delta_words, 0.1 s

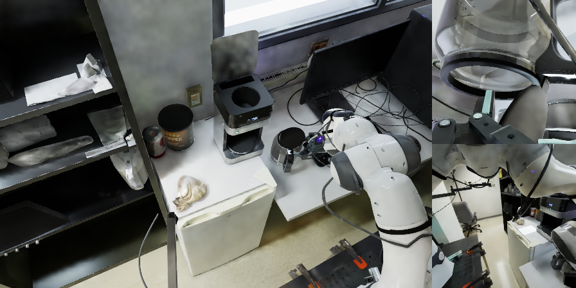R 388 1214 858, -60 70 39, -45 11 -89, 84. Camera 1267, 0 81 58, 100 0 0

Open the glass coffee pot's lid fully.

R left 6 up 23 near 22 tipnear 1 ccw 3 tipleft 1 close 1
